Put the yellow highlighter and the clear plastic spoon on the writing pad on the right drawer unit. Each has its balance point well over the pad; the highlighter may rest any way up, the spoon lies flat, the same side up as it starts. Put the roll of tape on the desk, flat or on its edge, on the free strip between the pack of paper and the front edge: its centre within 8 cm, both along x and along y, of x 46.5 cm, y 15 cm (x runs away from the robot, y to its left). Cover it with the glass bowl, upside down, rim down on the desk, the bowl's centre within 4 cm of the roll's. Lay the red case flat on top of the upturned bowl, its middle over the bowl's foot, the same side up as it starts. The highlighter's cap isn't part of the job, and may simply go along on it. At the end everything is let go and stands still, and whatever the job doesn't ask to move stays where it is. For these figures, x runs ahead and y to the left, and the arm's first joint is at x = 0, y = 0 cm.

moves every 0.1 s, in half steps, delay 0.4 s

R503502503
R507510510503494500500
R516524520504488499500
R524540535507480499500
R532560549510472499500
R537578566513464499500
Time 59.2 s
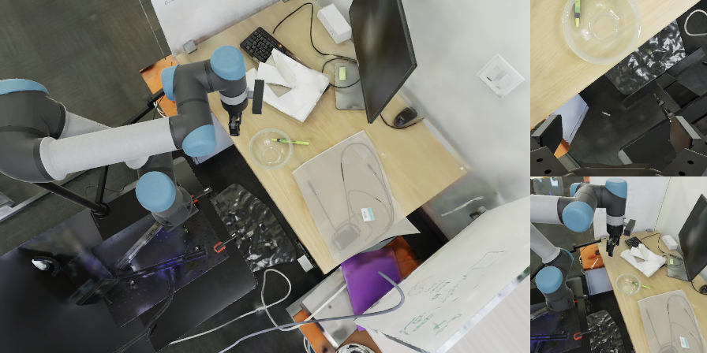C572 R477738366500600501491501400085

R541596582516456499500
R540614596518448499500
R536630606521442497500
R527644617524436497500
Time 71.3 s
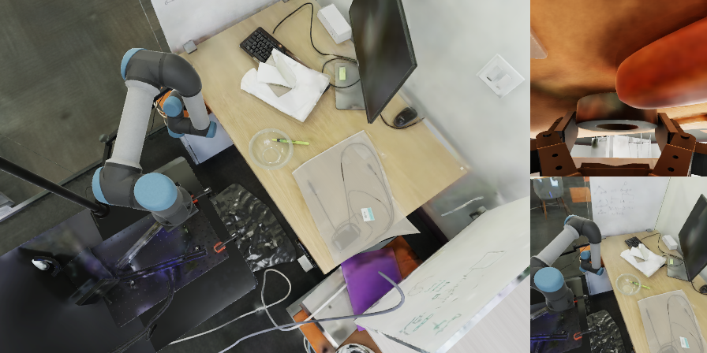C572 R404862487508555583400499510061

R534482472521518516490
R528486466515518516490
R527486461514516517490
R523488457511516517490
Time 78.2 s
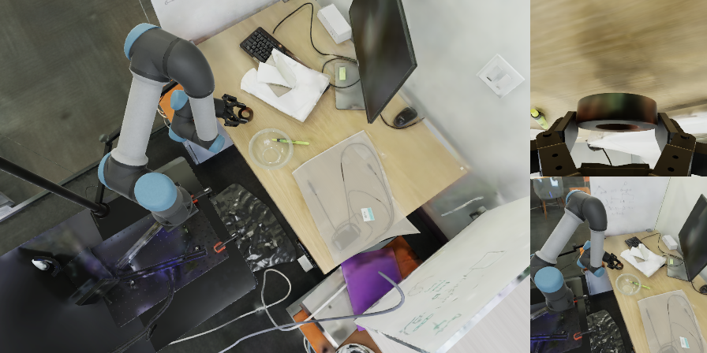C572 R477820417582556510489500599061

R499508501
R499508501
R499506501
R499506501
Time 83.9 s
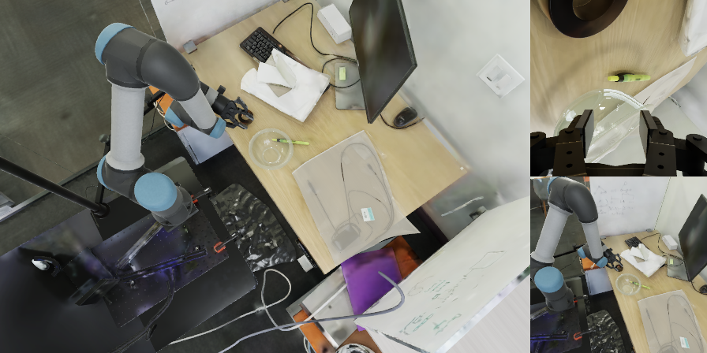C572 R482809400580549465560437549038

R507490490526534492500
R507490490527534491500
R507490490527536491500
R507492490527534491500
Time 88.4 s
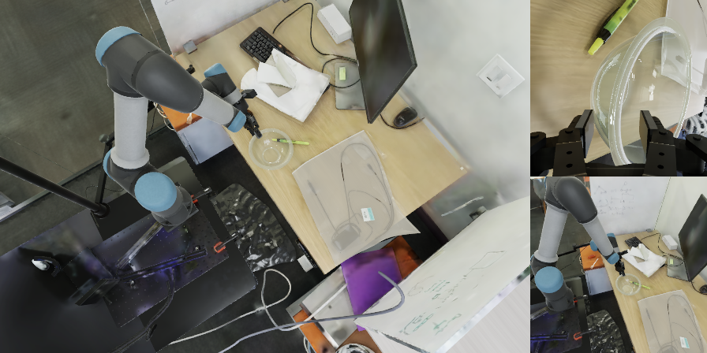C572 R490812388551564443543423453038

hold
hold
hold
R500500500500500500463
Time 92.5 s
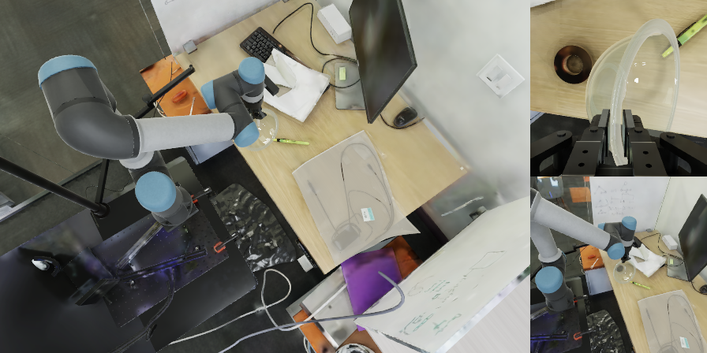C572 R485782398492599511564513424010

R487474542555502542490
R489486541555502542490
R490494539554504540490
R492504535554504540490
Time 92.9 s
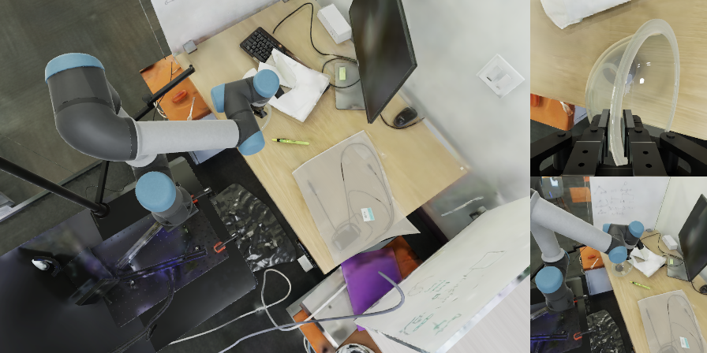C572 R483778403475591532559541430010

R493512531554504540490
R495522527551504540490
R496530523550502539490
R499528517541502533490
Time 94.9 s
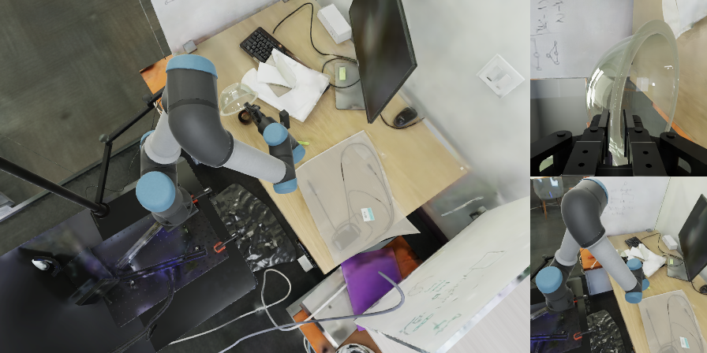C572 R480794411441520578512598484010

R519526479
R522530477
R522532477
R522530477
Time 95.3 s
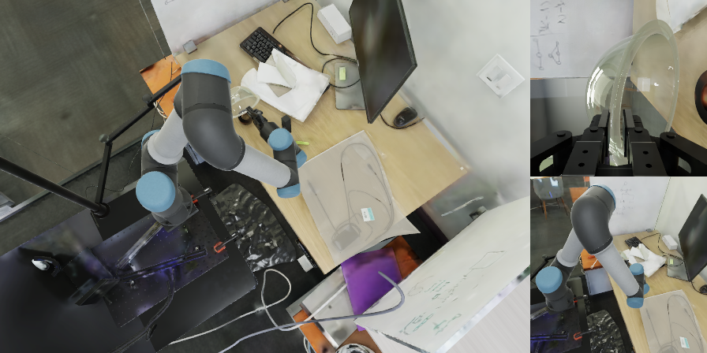C572 R482798409440517578510599486010

R521534475
R519536477
R519534479
R519536479
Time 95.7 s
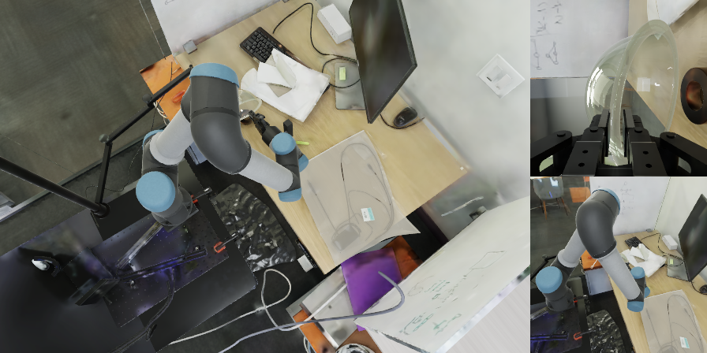C572 R484801406440517578510599486010

R519538479
R518536481
R518536481496500496490
R516536482492500491490
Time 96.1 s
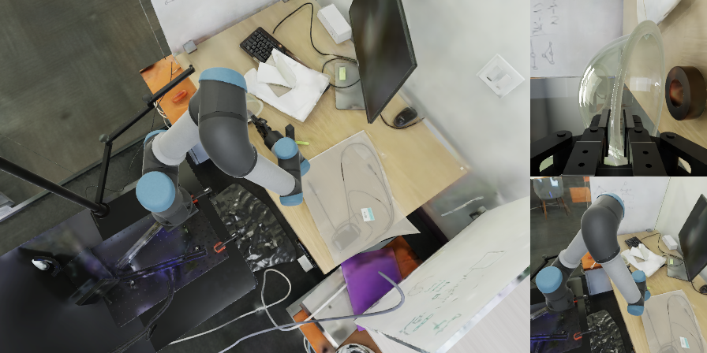C572 R486805403440517578510599486010

R515536484489500488490
R512530486489500491491
R510528488488500490494
R509526489486500488495
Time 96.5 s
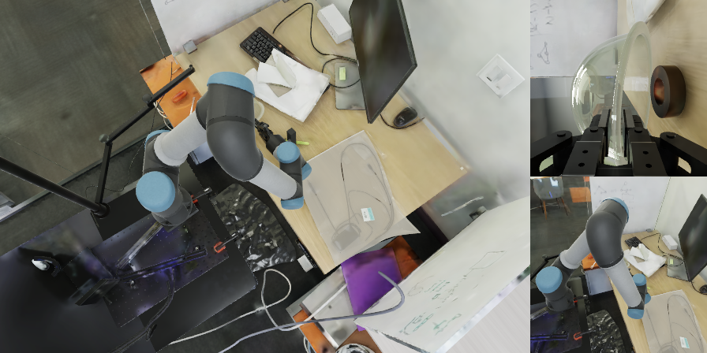C572 R487810401440518578510598486010

R509524489483500488495
R510522490482500487495
R510520490484500485496
R509518492484500485496
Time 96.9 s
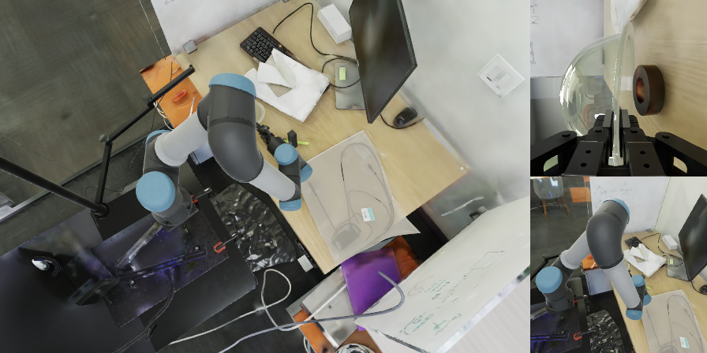C572 R489814400441524577514597481005

R507516493485500487496
R506516495486500488496
R507514496488498490495
R506510497489498491495
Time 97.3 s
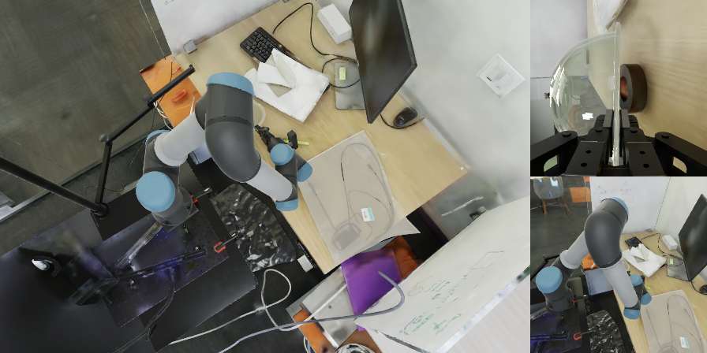C572 R489817399443532576519595474005

R506508497492498491494
R506508497492500491494
R504508496492500491494
R504508496492500491494
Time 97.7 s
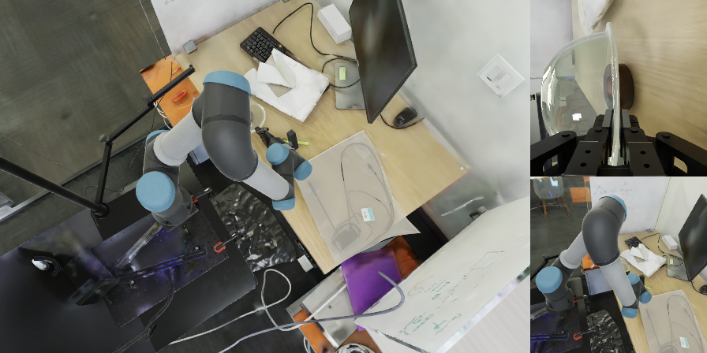C572 R490819398444538574522592469006

R503506497493500493494
R504506499493498493494
R504506499493498493494
R504504499493498493494
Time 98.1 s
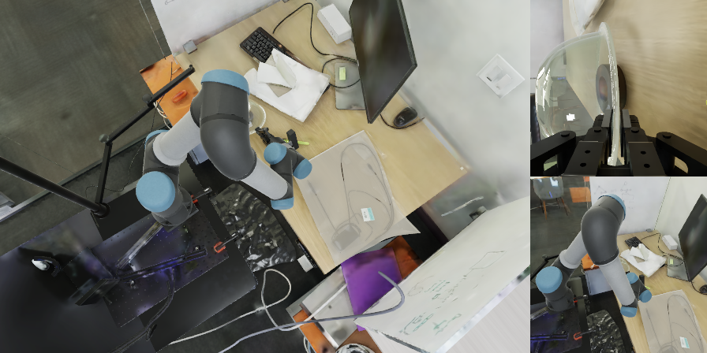C572 R490820398445542572525591466006

R504506499492500494494
R504506499492500494494
R504506499490500493493
R504506499492500491493
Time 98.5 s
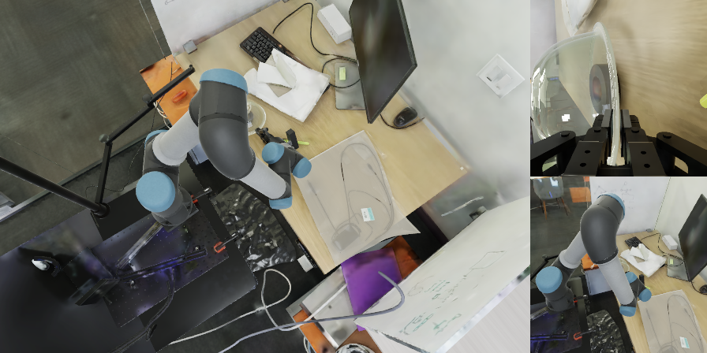C572 R490821398446545571527589464007

R503506497492498491493
R503504497492498491493
R503502497493498493493
R504500499495500494493
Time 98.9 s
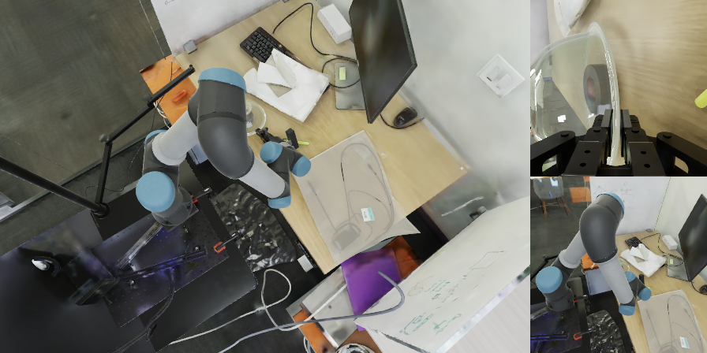C572 R490822398447548570528588461007

R504500499
R504498499
R504498499
hold
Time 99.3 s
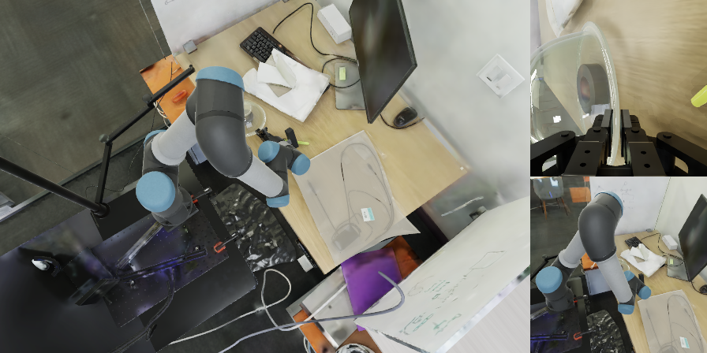C572 R490823397448552568531586459007

hold
hold
hold
hold
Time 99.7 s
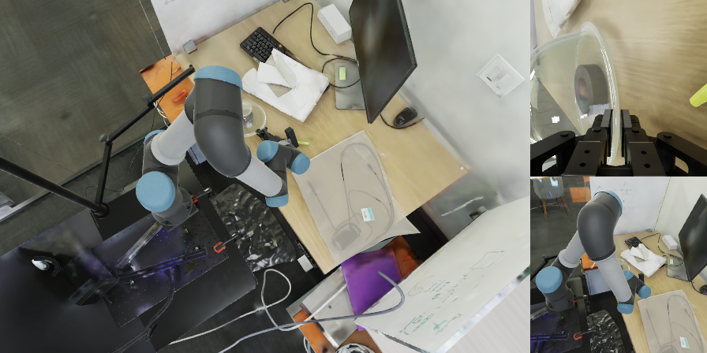C572 R491823397449553568532585458007

hold
R499500501501500501514
R499500501501500501505
R500500500501500501505
R500500500501500501505
hold
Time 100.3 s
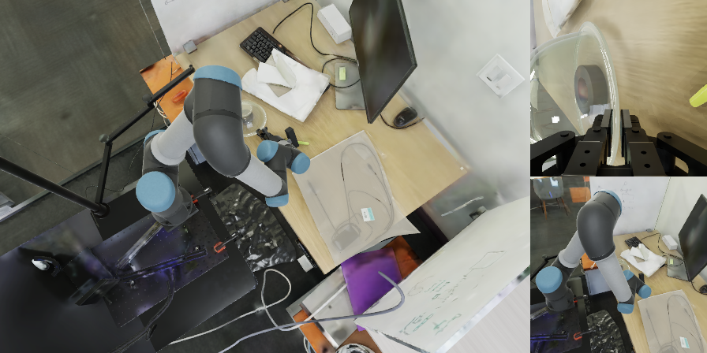C572 R491823397449553568532585458007

hold
hold
hold
hold
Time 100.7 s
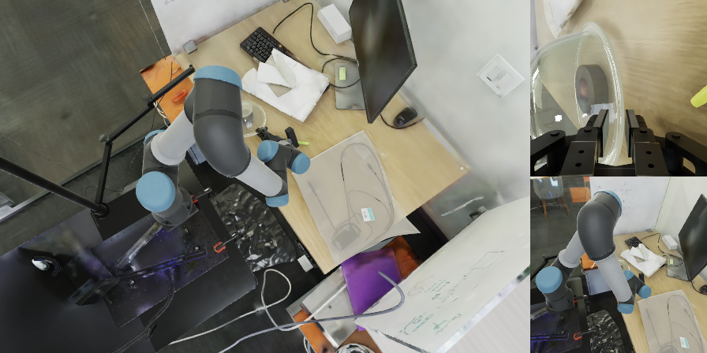C572 R491823397449553568532585458012

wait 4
R500500500499500499507
R500500500499500499507
R500500500499500499507
R499500501500500500507
hold
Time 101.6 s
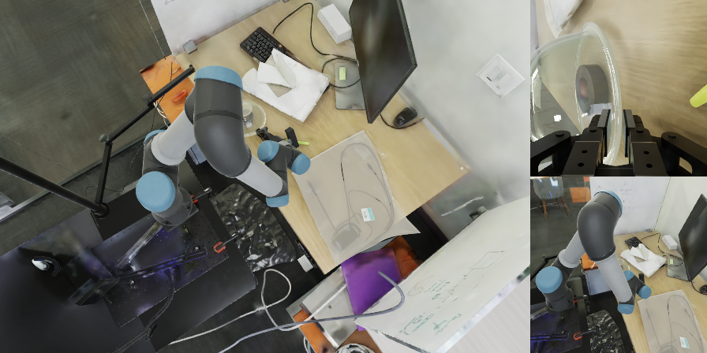C572 R491823397449552568532585458012

hold
hold
hold
hold
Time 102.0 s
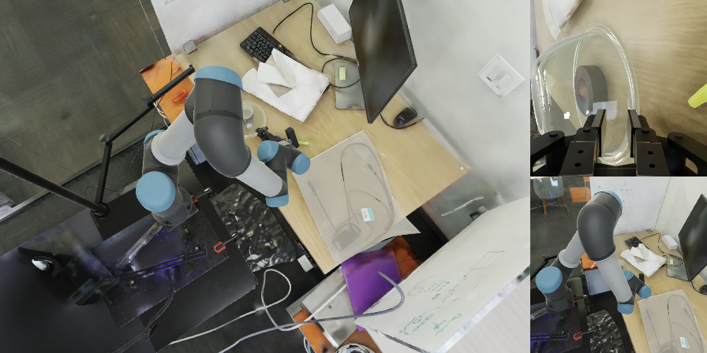C572 R491823397449553568532585458019

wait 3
R504500496
R507500490
R513496482
R519492477
R528474463
R539454450
R533426456502498493500
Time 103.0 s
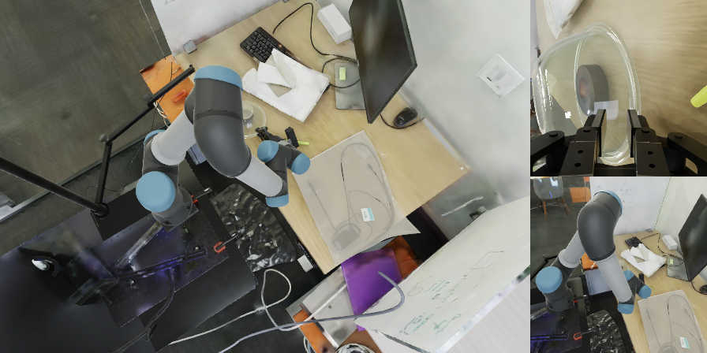C572 R491823397449552568532585458019

R527402464503496489500
R506408483509490475514
R490422501514486462514
R476440512519484453535
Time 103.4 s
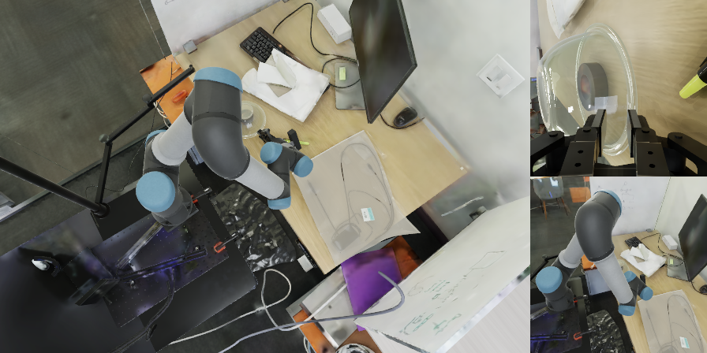C572 R494819393448552568532585458019

R467454520522482447535
R462460524523482443540
R458462525525484441540
R458464525525484441540
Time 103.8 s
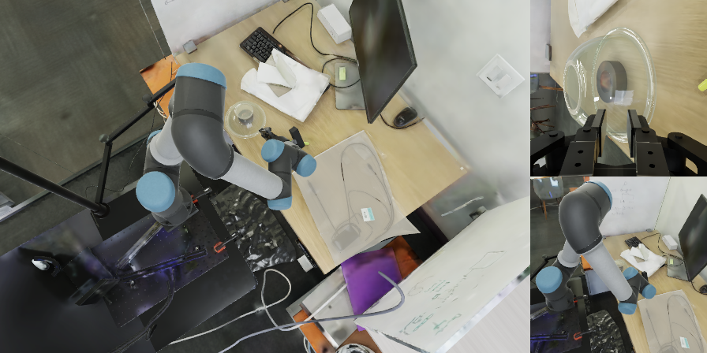C572 R494808391451555568542583464026

R458464525523486440531
R459466527523486440525
R461466525523486440515
R462468527523486440508
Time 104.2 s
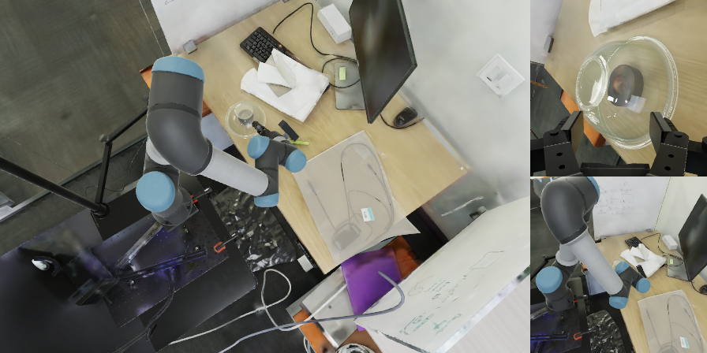C572 R490804394460558571563574475060

R465468527525486439500
R465468527525486439500
R465468527525488439500
R464468526523488440500
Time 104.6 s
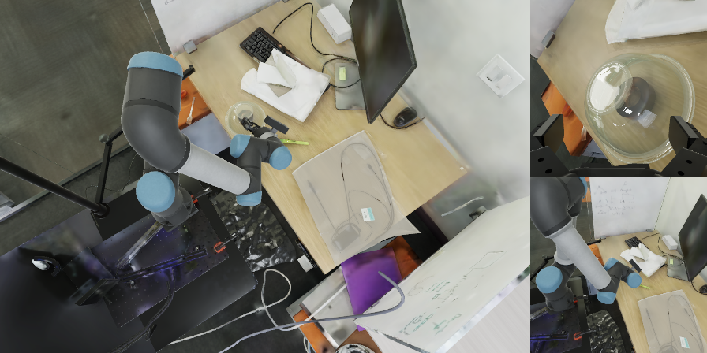C572 R485799397470560575580558486085

R464466526523488440500
R461466525523488440500
R461464525523486440500
R458462525525486439500
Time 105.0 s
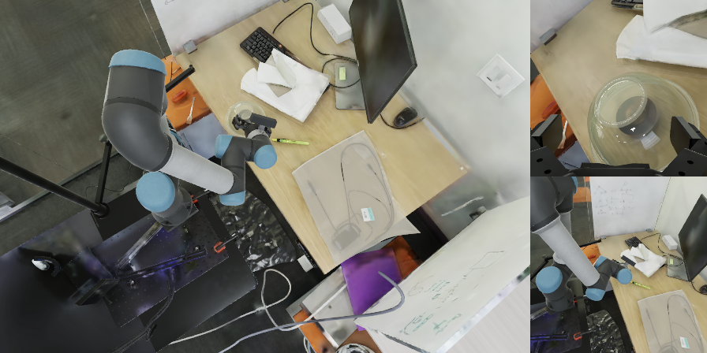C572 R480796401481558579593537496085

R455462525525486439500
R465470519519490453500
R476478512511494468500
R487488507506496480500
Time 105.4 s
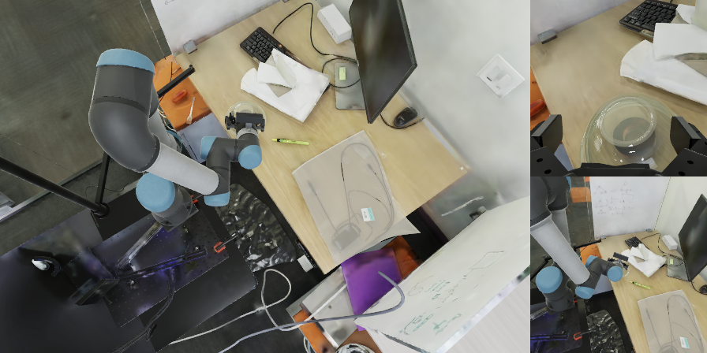C572 R476792404490553584599513503085

R494494503502498490500
hold
hold
R499500501
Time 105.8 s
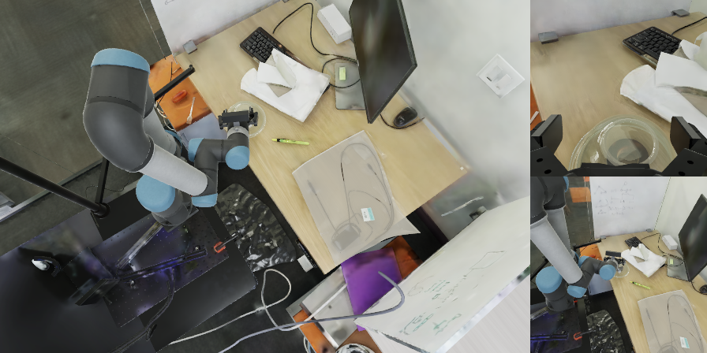C572 R471788406496548588600494508085

R496504504499496493500
R491510508498488486500
R485518514495480474500
R477528519493470463500
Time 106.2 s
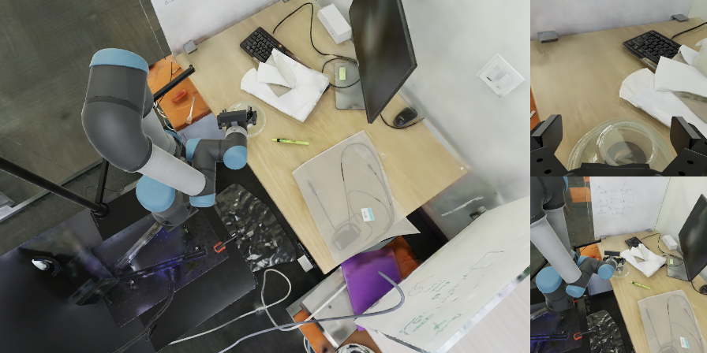C572 R471788406497548588599492508085

R469536526492462450500
R463542531491452440500
R456548535490444430500
R449554539490436422500
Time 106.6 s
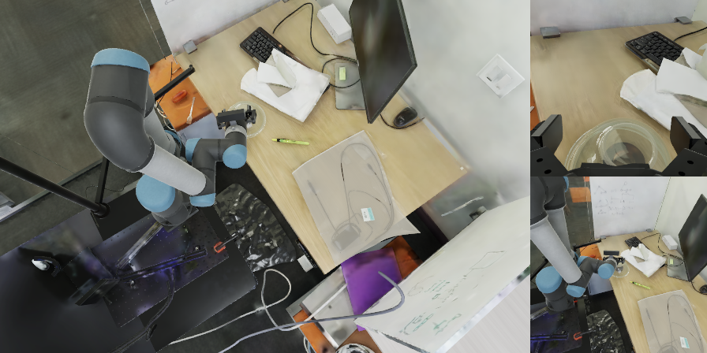C572 R470789407495549587598484514085

R443558542490430413500
R438562544493424408500
R432564547495418401500
R427566548497414397500
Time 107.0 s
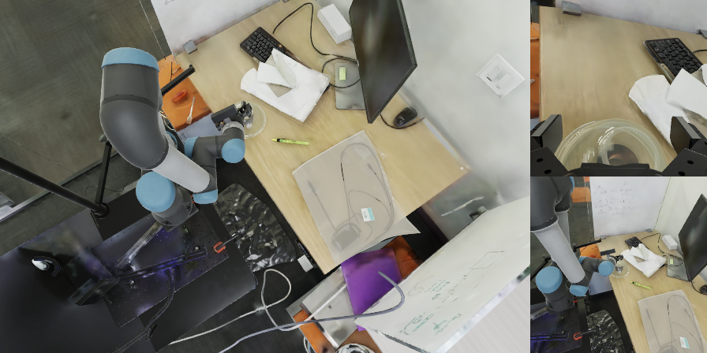C572 R465794411491554584586461534085

R422566548498410392500
R418566547501408390500
R413564545504406390500
R409562543504404390500
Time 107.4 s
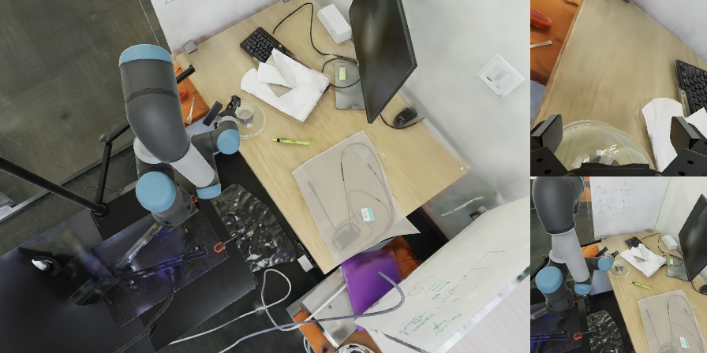C572 R457801417488561579550435558085

R408558539505404391500
R405554536507406393500
R405550531509408396500
R404546526509412398500
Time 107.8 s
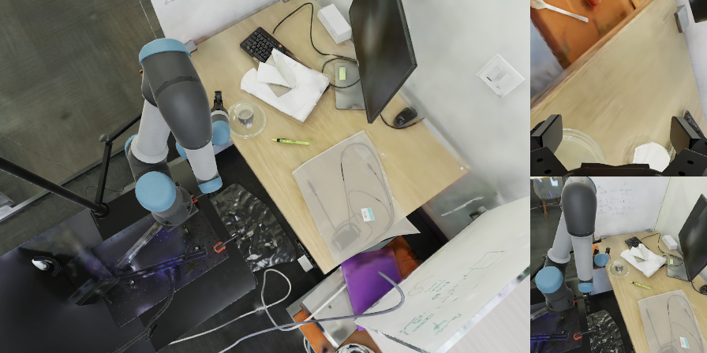C572 R447808422488566574492425565085

R406540522511414403500
R409536516512420407500
R413532512513426414500
R420526508511432421500
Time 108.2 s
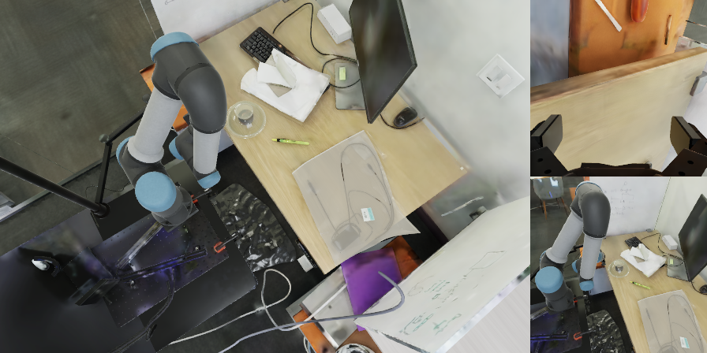C572 R435814426489569572437439549085

R428522504511440430500
R436518502509448439500
R446516501509456448500
R456512500507466461500
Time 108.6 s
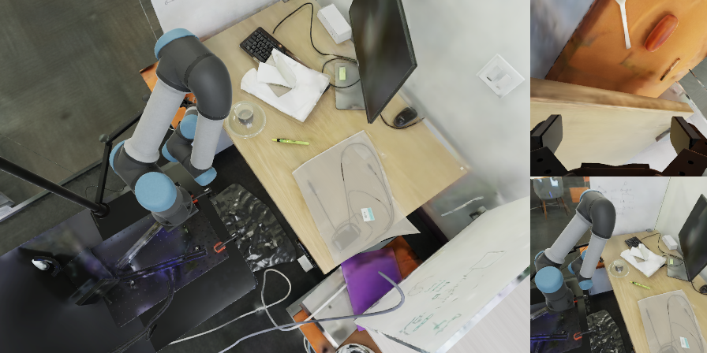C572 R424818429492569572407468520085

R469510499505476470500
R480508499502484482500
R490508498502492490500
R497506500500496494500
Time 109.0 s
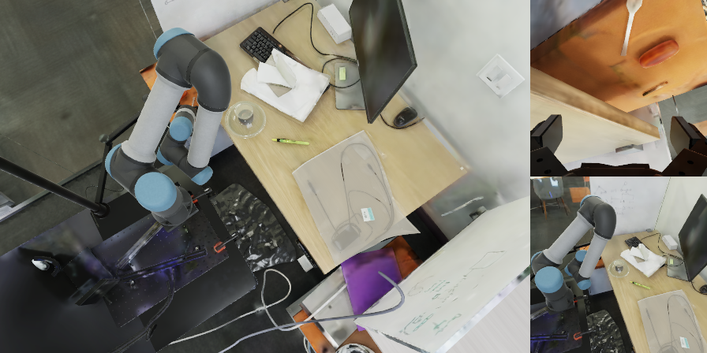C572 R417820429493567574400492498085

R500506500
R500506500
R501506501
R500504500
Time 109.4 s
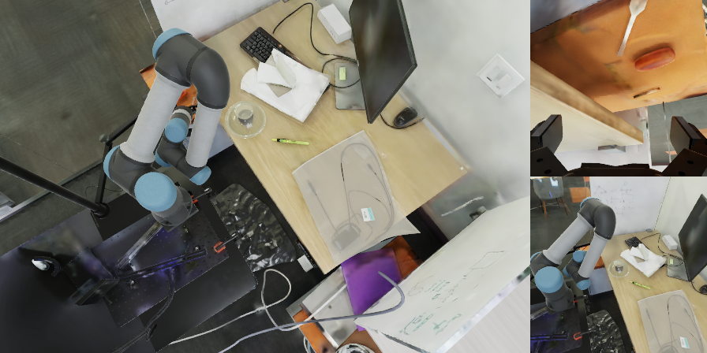C572 R414820429493567574400500491085

hold
hold
hold
hold
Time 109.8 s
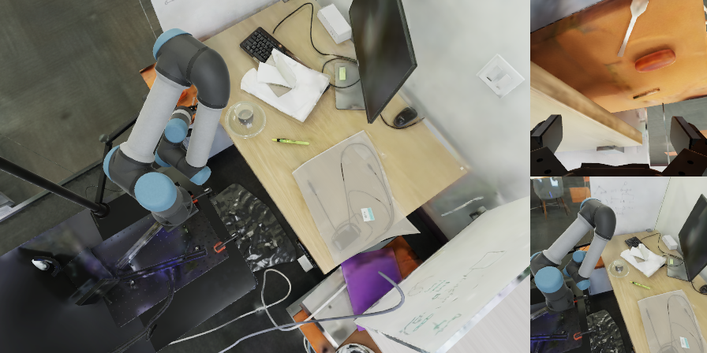C572 R414821429494567574400501491085

R496508507497500503500
R492518512
R489526521494500505500
R488530525494500505500
R485534528493500504500
R485536528493500504500
R486528524494500503500
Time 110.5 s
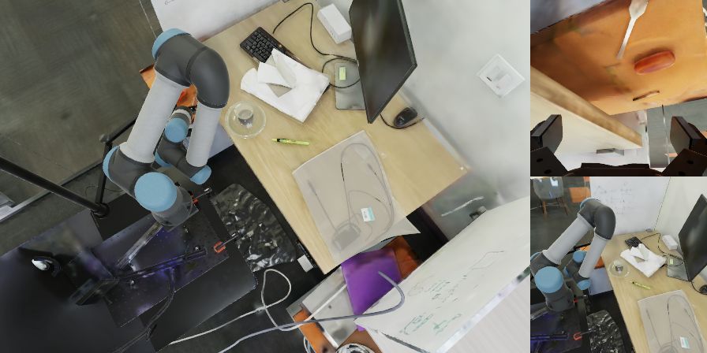C572 R414822430493567574400499491085

R485528525493500504500
R484528523493500504500
R481530526493500504500
R481532529493500504500
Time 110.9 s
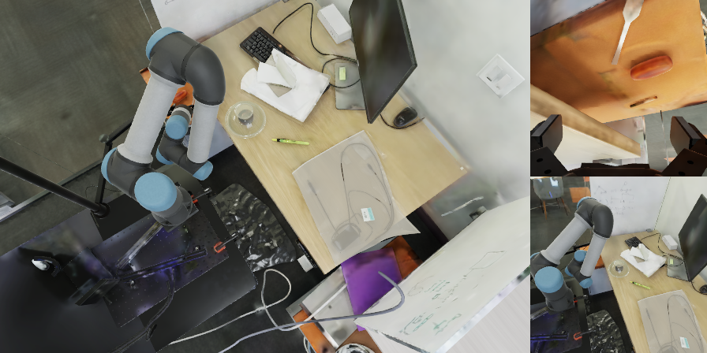C572 R412826433492570571400497491085

R481532529493500504500
R479532530493500504500
R479534530493502504500
R481530526493502504500
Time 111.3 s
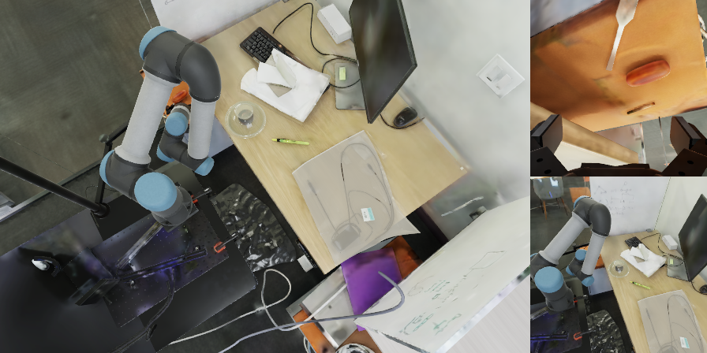C572 R410830435491572569400495492085

R482532528493500504500
R482532528494500505500
R482534528496500504500
R481534529496500504500
